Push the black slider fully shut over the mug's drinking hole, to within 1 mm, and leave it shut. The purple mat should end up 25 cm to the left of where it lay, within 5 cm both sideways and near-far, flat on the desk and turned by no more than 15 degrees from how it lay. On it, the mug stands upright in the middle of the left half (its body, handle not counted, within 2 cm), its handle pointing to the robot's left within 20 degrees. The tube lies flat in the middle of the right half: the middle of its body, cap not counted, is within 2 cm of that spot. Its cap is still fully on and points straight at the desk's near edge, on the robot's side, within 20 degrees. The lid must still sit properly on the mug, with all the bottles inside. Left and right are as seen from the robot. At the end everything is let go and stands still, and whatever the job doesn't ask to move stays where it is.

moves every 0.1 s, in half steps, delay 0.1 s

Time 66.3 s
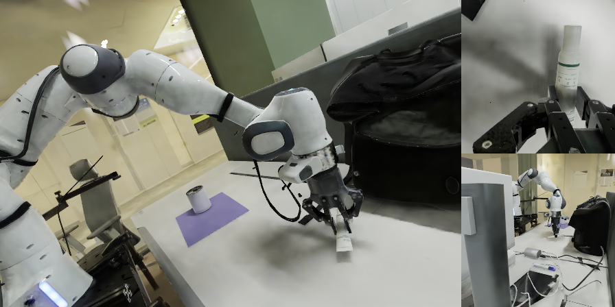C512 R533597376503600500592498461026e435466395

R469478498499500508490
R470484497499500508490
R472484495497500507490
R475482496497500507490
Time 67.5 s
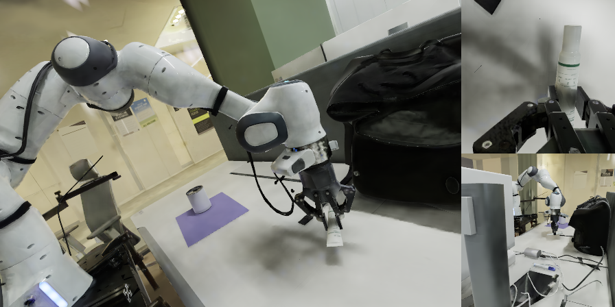C512 R528593375499600500592501461026e433461396

R506504501
R506504501
R506504501
R506504501
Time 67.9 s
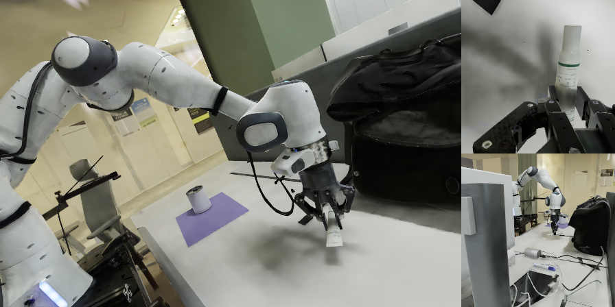C512 R528593375499600500592501460026e433461396

R507504500
R507504500
R506504498
R506504498
R504504499
R504504499
R503504498
R503502498
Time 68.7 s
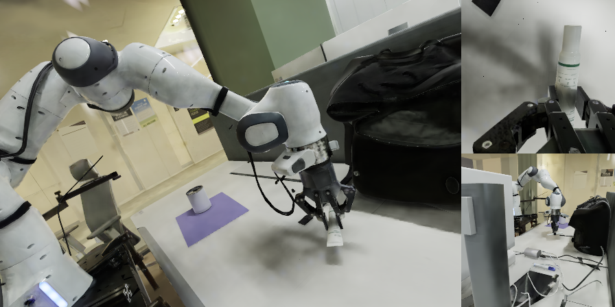C512 R528594376499600499592501460026e433461396

hold
hold
R495496503502494499490
R488494511502488499490
R469488529502470499490
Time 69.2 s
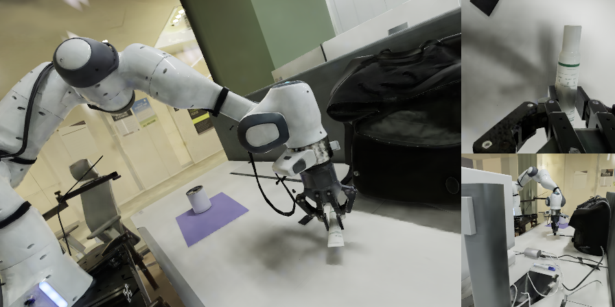C512 R529594375499600499592501461026e433462396

R449482546502454499490
R421472569502436499490
R400462587503424500490
R381458598504416502490
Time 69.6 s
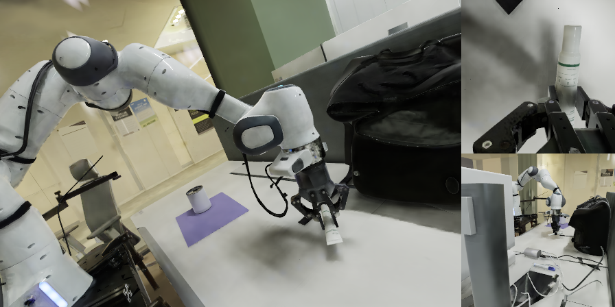C512 R526594381500600498598499481026e431459398

R369460602504412502490
R361466602504410502490
R356474598504410502490
R357478595502410503490
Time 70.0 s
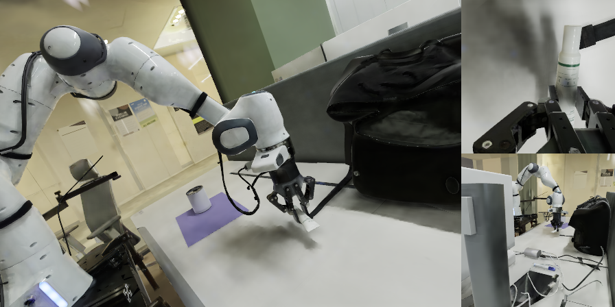C512 R513592396500600499598500522026e425449402

R357480593501410502490
R359478591501410502490
R360478590501410502490
R362478589501410502490
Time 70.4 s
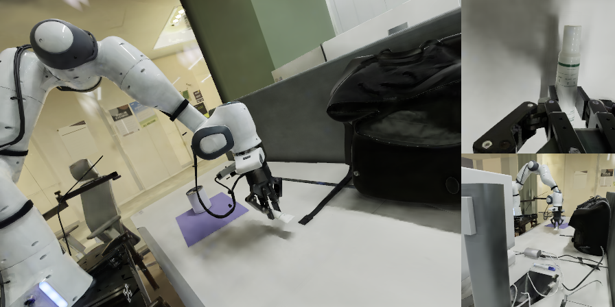C512 R496592412500600499579501561026e418442405

R364478585501410502490
R366480584501410502490
R367480583501408502490
R369480582500408500490
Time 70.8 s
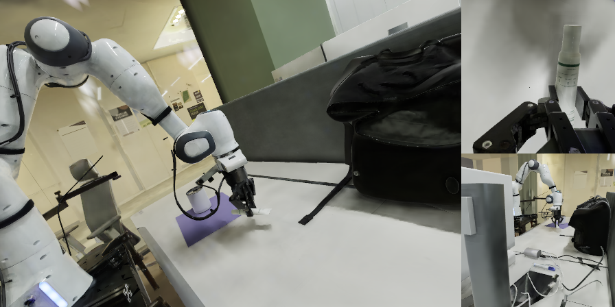C512 R480592428500600499546501589026e412437408

R371482581502408499490
R372482579500410500490
R371482578500410500490
R376482577500410500490
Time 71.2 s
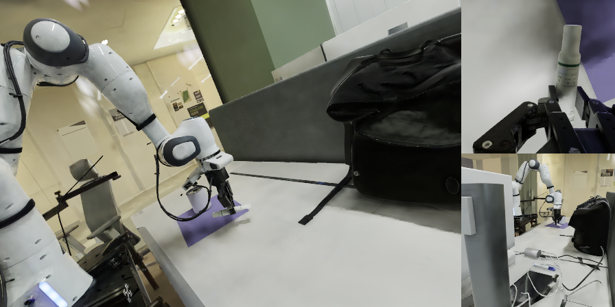C512 R462592445500600499499501600026e406434411

R376484577500410500490
R380486574500412500490
R385488570500414500490
R414514545500434500490
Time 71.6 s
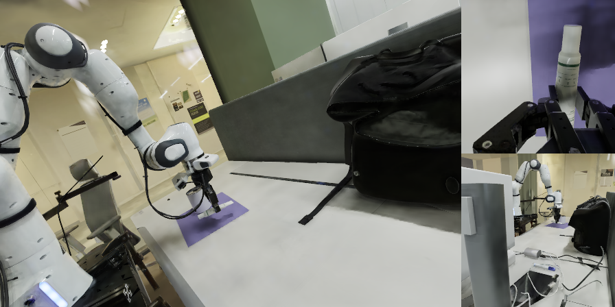C512 R446592460500600500458500591026e401433415

R439538522500454500490
R466550497500472500490
R482556486500482500490
R490550485500488500490
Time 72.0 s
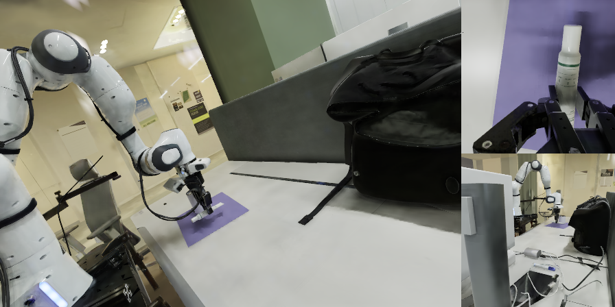C512 R439597464500600500444500583026e400435419

R496538491500490500490
R498528494500492500490
R498522494500492500490
R497516492500492500490
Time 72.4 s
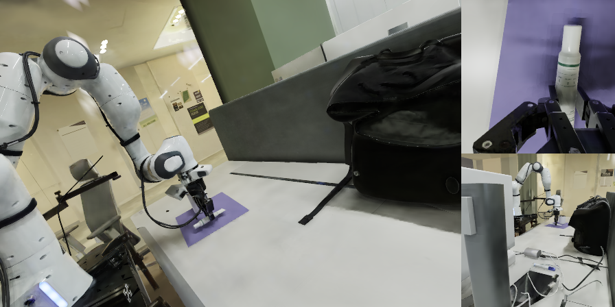C512 R439601464500600500443500582026e402439421

R497510492500492500490
R496506491500492500490
R496502491500492500490
R496502491500492500490
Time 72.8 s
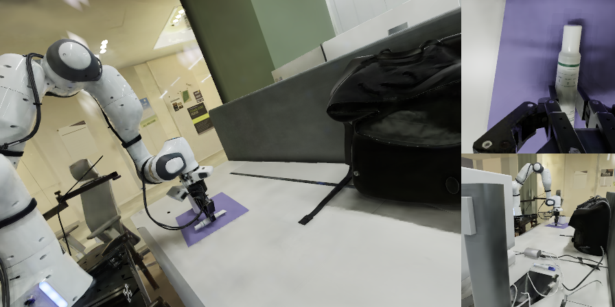C512 R439603464500600500443500582026e403440422

R493502490500492500490
R493502490500494500490
R494500492
R494500492
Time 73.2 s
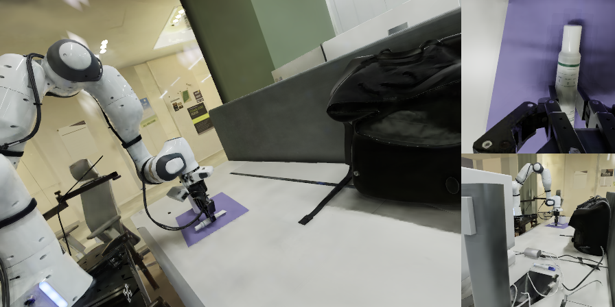C512 R439603464500600500441500581026e403441422

R497498495
R498496497
R499496498
R499496498
